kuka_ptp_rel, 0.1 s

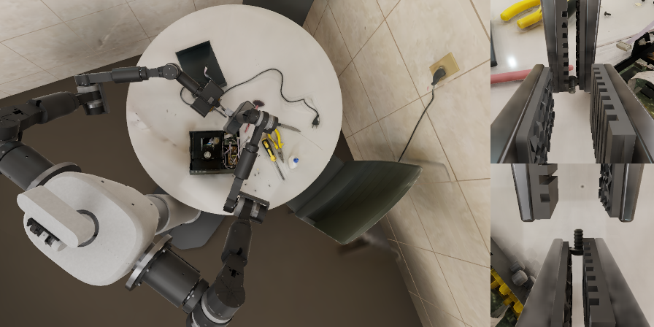R joints -58 102 80 -75 17 103 -70, 548 -40 79, 1 37 -93, 100 -1 0, 5. L joints -122 -81 145 -75 -90 46 69, 548 -4 86, -1 -92 -39, -100 2 -1, 15. Camera 298 -293 1338, 10 7 -99, 58 -81 0

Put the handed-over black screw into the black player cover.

R: GRIP(2.0)
L: PTP_REL {A1 -0.03, A2 -0.14, A3 0.00, A4 0.04, A5 0.16, A6 0.00, A7 -0.13}
L: GRIP(13.4)
